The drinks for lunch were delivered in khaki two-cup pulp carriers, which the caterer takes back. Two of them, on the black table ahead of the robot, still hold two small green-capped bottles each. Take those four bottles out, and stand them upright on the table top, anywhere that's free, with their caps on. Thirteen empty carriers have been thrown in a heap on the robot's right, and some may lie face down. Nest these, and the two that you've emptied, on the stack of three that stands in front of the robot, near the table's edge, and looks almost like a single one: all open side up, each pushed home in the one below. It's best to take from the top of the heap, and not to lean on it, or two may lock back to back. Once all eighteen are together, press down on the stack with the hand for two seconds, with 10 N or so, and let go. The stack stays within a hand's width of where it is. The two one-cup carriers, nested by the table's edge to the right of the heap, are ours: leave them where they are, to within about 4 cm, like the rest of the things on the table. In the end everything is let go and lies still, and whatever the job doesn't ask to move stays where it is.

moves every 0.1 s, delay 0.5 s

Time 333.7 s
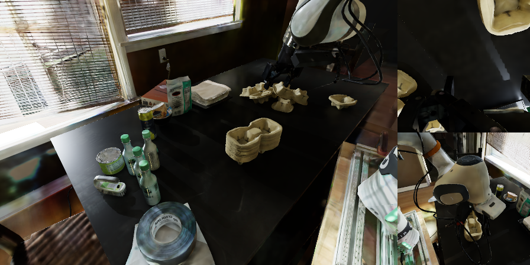C536 R569580430486596525405494470083e611446333

R517505539505503501500
R520505542505503501500
R521505544505503501500
R522505545505504501500
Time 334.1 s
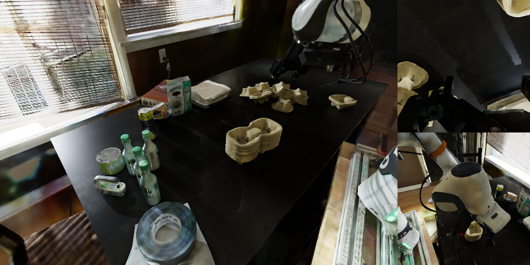C536 R576579437483594530404490475083e611446335

R522506546505504501500
R522506546505503501500
R523508546505503502500
R522510546504503503500
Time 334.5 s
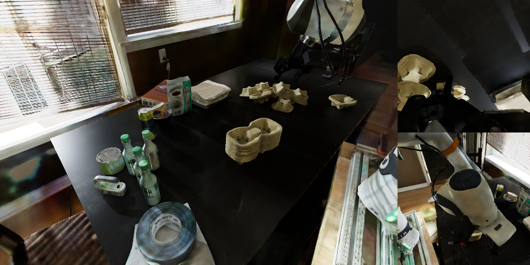C536 R582580445479591535403486480083e608447340

R520511546504503504500
R520512546504502504500
R521516548505503505500
R523519550506503505500
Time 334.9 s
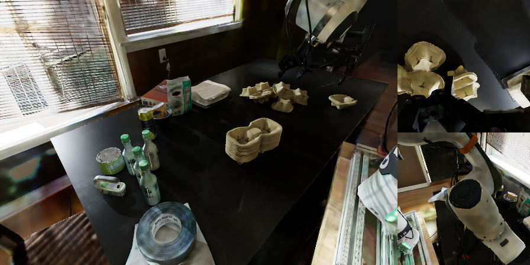C536 R589580454479588542403484485083e604449345

R525523553506504506500
R518520543504502503500
R518523543505502503500
R517527543505502504500
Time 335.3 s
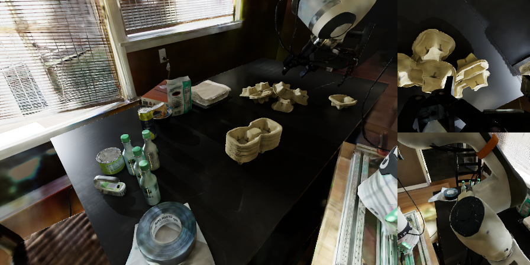C536 R595581462476586546403479488083e602451351

R520530546506503506500
R518526539504502504500
R519528537504502503500
R516527535504502503500
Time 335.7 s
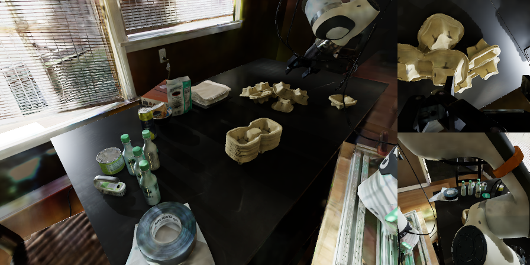C536 R603585472473581552404473493083e600456361

R513526534504501503500
R512525531504501503500
R512523528504500502500e503525528
R509518523503500501500e503520522
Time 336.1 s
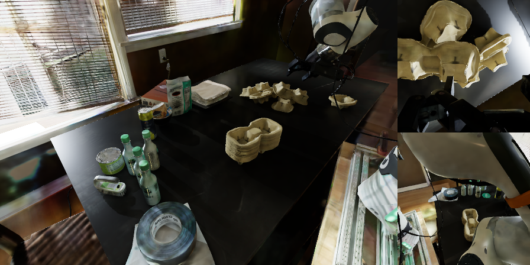C536 R608591480471577557406467496083e599462369

R507516520
R505514519502499501500
R503513518
R503514518502499502500
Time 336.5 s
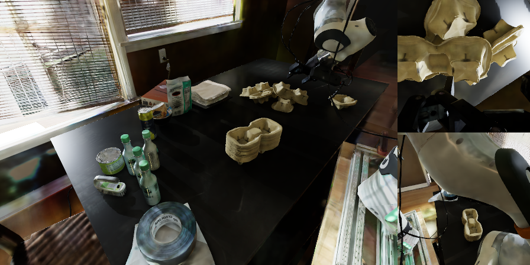C536 R612596486470574560407464497083e599466375

R504515517
R505516517502499501500
R504514515
R502512514
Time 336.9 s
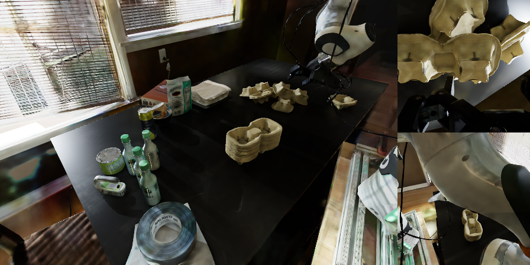C536 R614599488469573562407463498083e600469379

R501510512
R500508511
R500508511
R500508510
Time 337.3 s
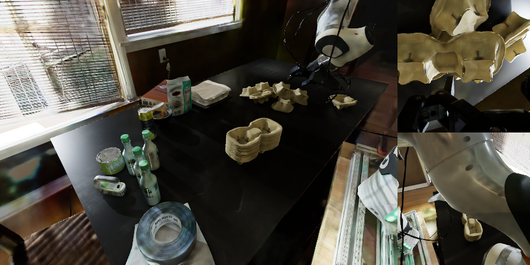C536 R615601490469571563408461499083e600471380

R501508509
R501506506
R501504504
hold
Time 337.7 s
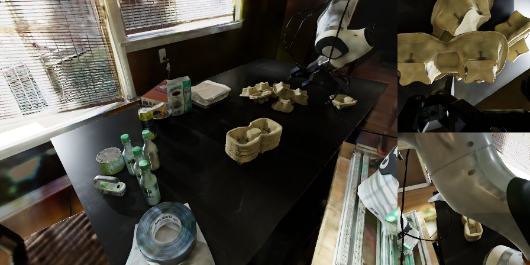C536 R615601491469571563408461498083e600472381

hold
R499497499
R499497498
R499497498
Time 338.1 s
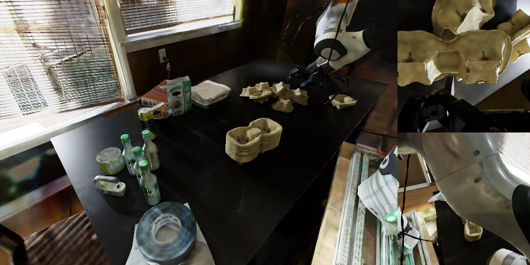C536 R615604493468571563408461497083e600474383

R499498498
R499498498
R499498498
R499498498
R499498498
R499498498
R499498498
R500498497
R500499497
R500499497
R500500497
R500500498
hold
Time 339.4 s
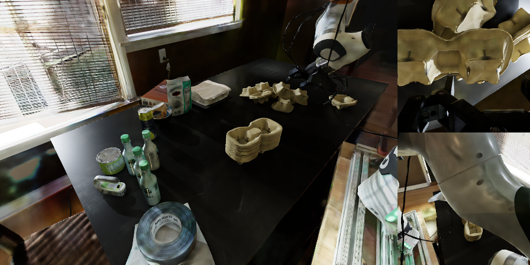C536 R615603494468571563408461496083e600474384

hold
hold
hold
R495506506501502499500
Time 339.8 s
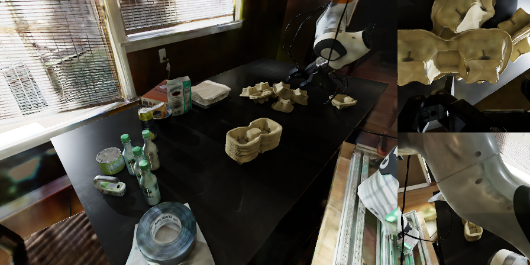C536 R615603493468571563408461497083e600474383

R491511511503504498500
R488519519502504497500
R488528524501503497500
R491531528500502497500
R495532529499501497500
R499531528499501497500
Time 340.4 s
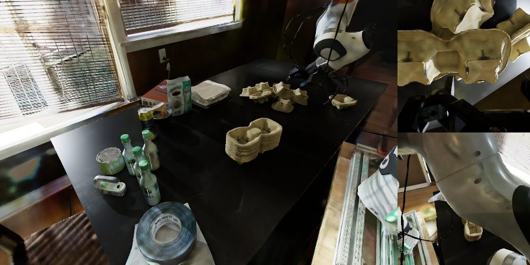C536 R614603493468570564408461497083e600474384

R500528527499502497500
R502522522499503498500
R503517517499503498500
R504513513499503499500
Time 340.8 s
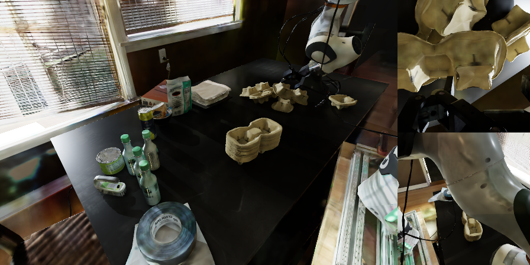C536 R609607497469569566408461498083e597478386

R504510511
R504509510499502499460
R504509510499502499460
R504510509499502499460
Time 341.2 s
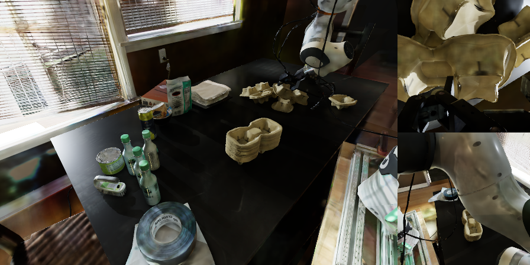C536 R608612501469569566408462497083e596483389

R503508506499501499460
R502506504499501500460
R501505501499500500460
R501495499499500500460
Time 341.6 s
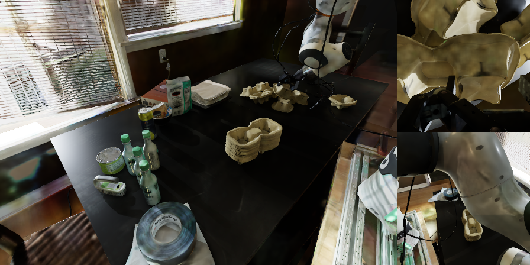C536 R608612503471569566407463498069e595484390

R501485498
R500472500
R497459501
R488451511
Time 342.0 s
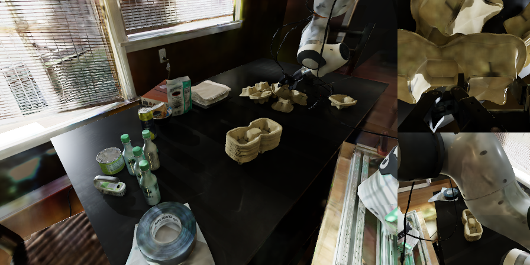C536 R608613505472569566407463499058e595486391

R480448520
R478458520
R480472515
R486485508
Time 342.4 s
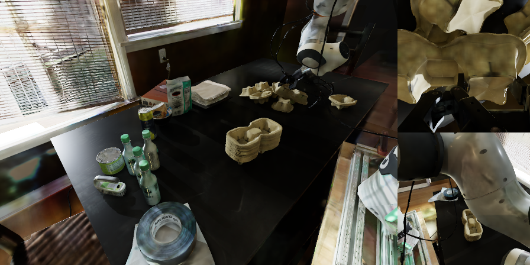C536 R609612505472570566407463501058e595486391

R491492504
R495494503
R495494504
R494494505
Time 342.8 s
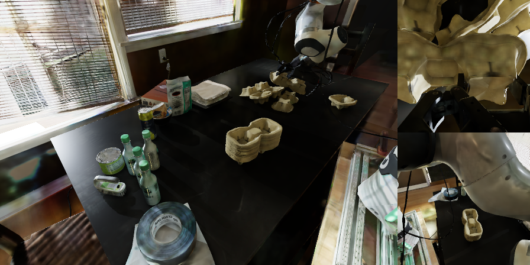C536 R604598513472569567407462500058e594482388

R494495505
R495497503
R497499501
R498500499
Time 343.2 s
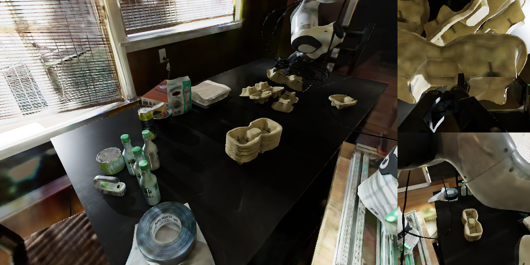C536 R602596515472569567408462500058e594482388

R498500499
R498500499
R498499499
hold
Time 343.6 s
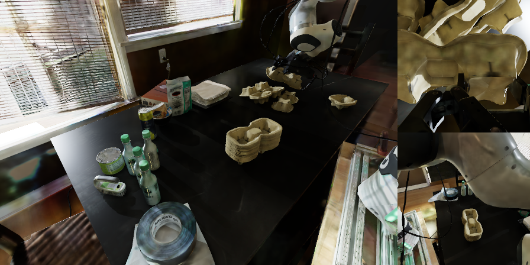C536 R601594516472569567408462500058e593482388

hold
hold
hold
hold
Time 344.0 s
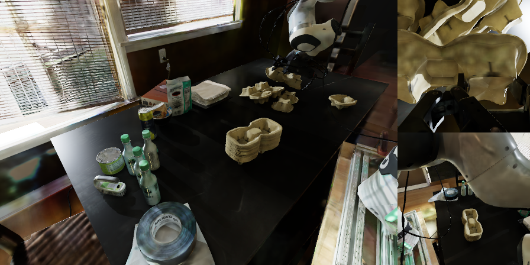C536 R600595516472570566407463500058e593482388

R496491496498500502490
R491483492495500505490
R480465485490500510490
R470450478486501514490
R460441468483501518490
R455440459480501519490
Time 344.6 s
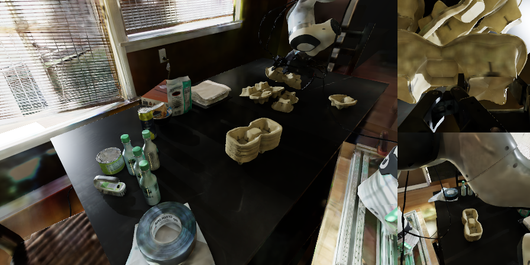C536 R600595516472570565407463500058e593481388

R453448451478501520490
R452457447476501519490
R455469447477501517490
R457478450478501515490
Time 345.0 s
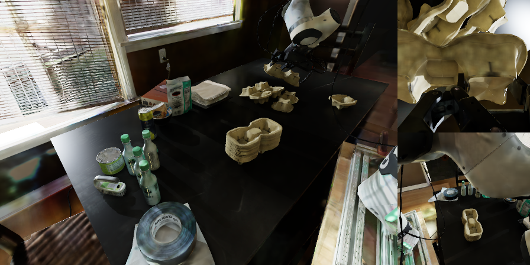C536 R594585516467575557411455506058e593477384

R462485454481500513490
R462490456481500512490
R462493457482500511490
R461493456481500510490
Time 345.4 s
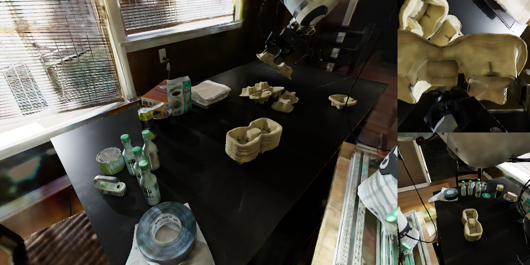C536 R581571508456578545418445516058e594469377

R460494456481500510490
R459494456481500510490
R459494457482501509490
R471495465486500507490
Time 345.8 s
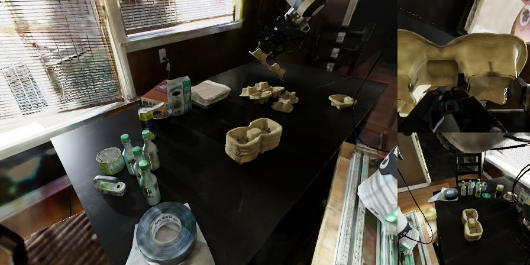C536 R567567498447579530426439530058e593465372

R470497464485500507490
R468498462483500508490
R465499461482500508490
R463504461480500508490
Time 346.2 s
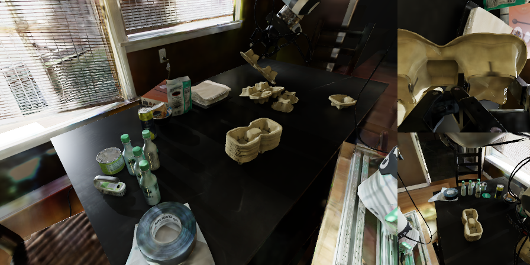C536 R556567490442579519431440540058e592464370

R462509462479499508490
R466512466480499507490
R468519471480499506490
R467523475479500506490
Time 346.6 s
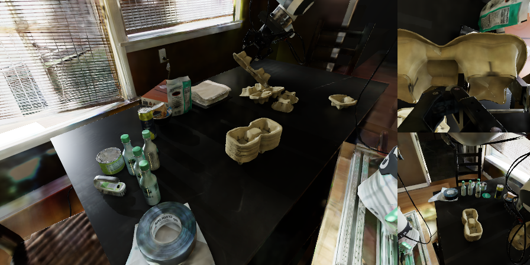C536 R545567482438578507435443550058e590464370

R469523479481500506490
R470527483481500506490
R470530485480500507490
R471530487480501508490e495534530
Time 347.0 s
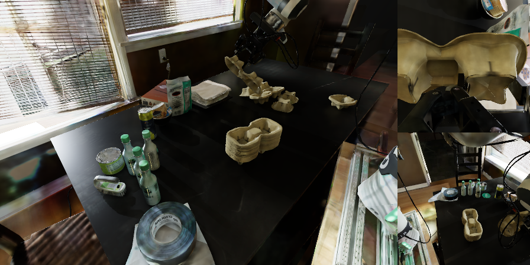C536 R536570472434575495437449559058e589465370

R473534490480501507490e496538533
R475535491480501507490
R476535492480500507490
R481523496484500507490
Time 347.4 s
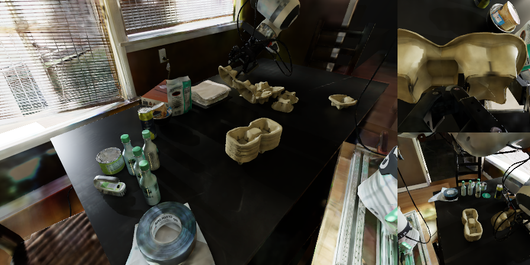C536 R529579465434573482438460568058e585470375

R480524497484500507490
R479525496482500506490
R478527495481500506490
R478532495483500506490
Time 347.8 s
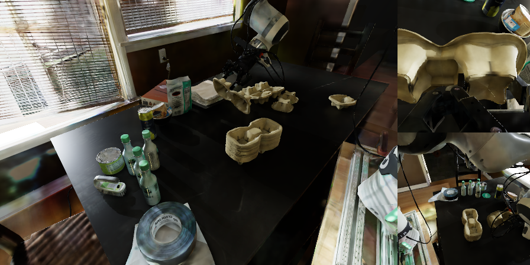C536 R522593460433567468439474575058e583481383

R480536496486500506490
R484533498490501506490
R487529501493501506490
R490520503495501507490
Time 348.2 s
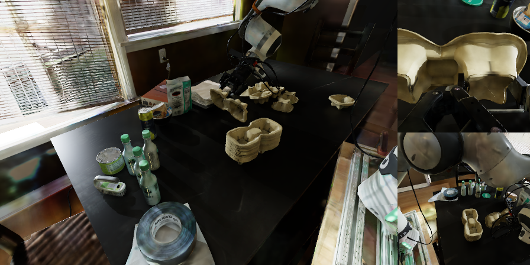C536 R519602457433563460438484577058e581490388

R491513504496501507490
R492503505496501507531
R493499505497501506531
R493499504498501505531
